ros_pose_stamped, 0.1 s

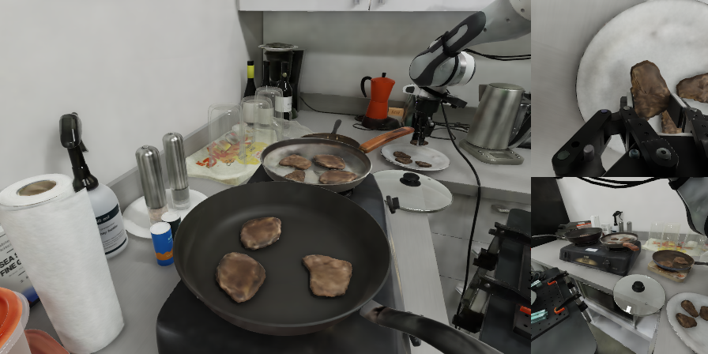R 499 -518 67, 0 2 -100, -63 78 1, 42. Camera 257 649 481, 56 -68 -48, -77 -64 1
pose: {position: {x: 0.4991, y: -0.5176, z: 0.0665}, orientation: {x: -0.332, y: 0.943, z: 0.008, w: 0.001}}
gripper: {position: 0.0423}

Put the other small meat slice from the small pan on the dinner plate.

pose: {position: {x: 0.5054, y: -0.5310, z: 0.0544}, orientation: {x: -0.302, y: 0.953, z: -0.001, w: 0.002}}
gripper: {position: 0.0024}
